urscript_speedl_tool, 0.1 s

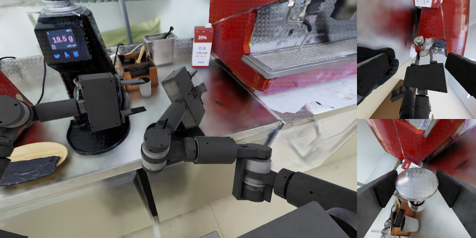R 61 314 508, 36 10 93, 44 86 -27, 58. L -123 324 442, 85 17 50, 7 -97 21, 86. Base. Head -20 44. Camera 468, 0 69 72, 100 0 0

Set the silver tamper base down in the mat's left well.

speedl(in_tool([-0.076, -0.002, -0.175, 0.27, -0.33, 0.83]), a=5) # right
rq_move(122) # right
speedl(in_tool([0.000, 0.000, 0.000, 0.00, 0.00, 0.00]), a=5) # left
rq_move(0) # left
set_base([0.000, 0.000, 0.00])
set_head([0.00, 0.00])
